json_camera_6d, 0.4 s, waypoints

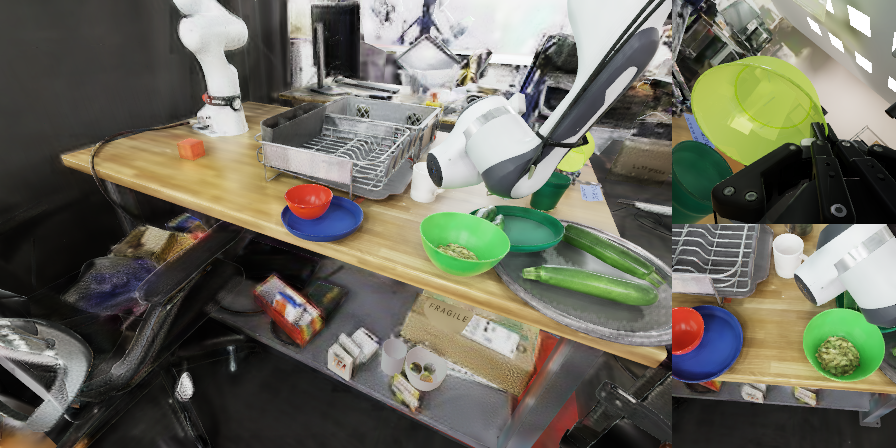R 514 -175 684, 96 -21 20, 15 -22 -96, 4. Camera 404, 2 -84 -55
{"arm": {"position": [0.514, -0.175, 0.684], "rotation": [-0.249, -0.952, 0.180, 0.147, -0.221, -0.964], "gripper": 0.004}}

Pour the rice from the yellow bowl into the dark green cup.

{"arm": {"position": [0.468, -0.187, 0.651], "rotation": [-0.070, -0.997, -0.042, 0.388, 0.011, -0.922], "gripper": 0.000}}
